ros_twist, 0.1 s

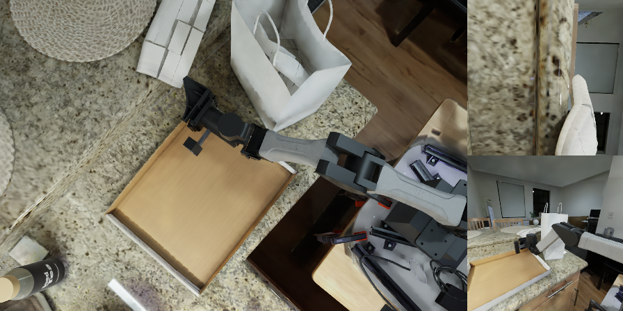R 710 130 95, 100 6 -7, 7 2 100, 43. Camera 422 309 1066, 8 -11 -99, -78 -63 0

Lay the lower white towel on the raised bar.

twist: {linear: {x: -0.086, y: 0.033, z: 0.023}, angular: {x: 0.36, y: 0.24, z: -0.30}}
gripper: {position: 0.042}
